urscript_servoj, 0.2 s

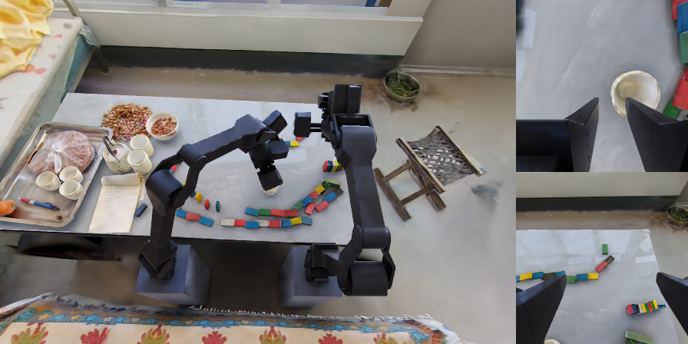R joints 1 69 73 -44 1 1, 349 -227 273, 76 0 -65, 0 -100 0, 86. L joints -43 114 94 -59 9 25, 291 -75 80, 3 -23 -97, -93 -35 5, 26. Camera -149 -39 845, 50 -1 -87, 2 -100 2
servoj([0.0192, 1.2042, 1.2770, -0.7715, 0.0127, 0.0147]) # right
rq_move(1) # right
servoj([-0.7509, 1.9946, 1.6346, -1.0308, 0.1492, 0.4413]) # left
rq_move(179) # left

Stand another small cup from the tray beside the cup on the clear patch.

rq_move(0) # right
servoj([-0.6662, 1.9762, 1.6191, -1.0339, 0.1452, 0.4209]) # left
rq_move(180) # left
